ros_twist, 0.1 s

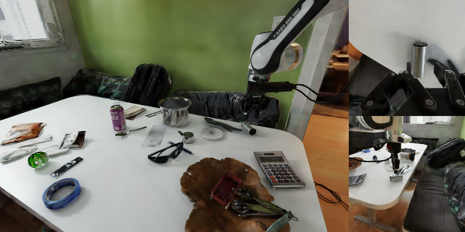R 574 -145 77, 0 0 -100, 52 85 0, 48. Camera 240 562 433, 71 -56 -43, -63 -78 -3

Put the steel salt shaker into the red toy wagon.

twist: {linear: {x: 0.004, y: -0.001, z: -0.054}, angular: {x: 0.00, y: 0.00, z: 0.00}}
gripper: {position: 0.048}
